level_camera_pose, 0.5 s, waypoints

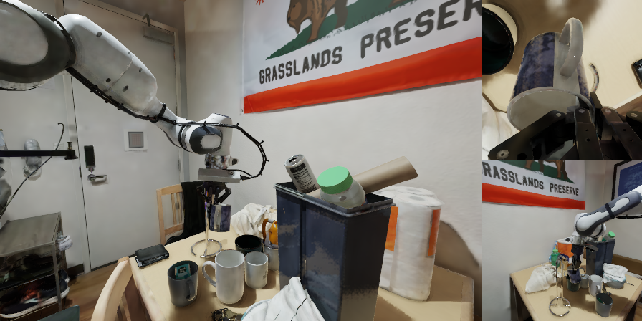R -108 265 704, -13 98 12, -98 -12 -14, 8. Camera 481, 0 12 99, 100 0 0
R473566426487598512402488486008

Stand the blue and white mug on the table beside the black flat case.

R435588414474593527423497437000
